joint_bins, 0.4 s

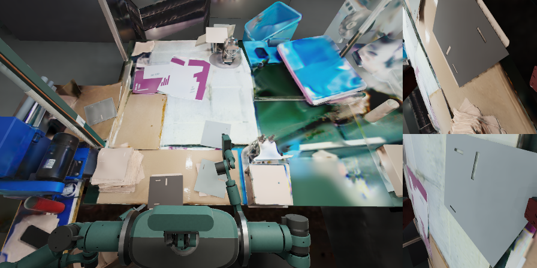R joints 112 -123 76 83 -37 -63 -78, 540 -203 81, 77 4 -64, -63 -8 -77, 85. L joints -6 -31 143 -151 98 43 23, 110 272 84, 59 -49 -64, -47 43 -77, 86. Camera 18 -36 1186, 46 -2 -89, 1 -100 2

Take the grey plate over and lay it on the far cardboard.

127 128 128 132 132 128 125 255 128 128 128 128 128 128 128 255
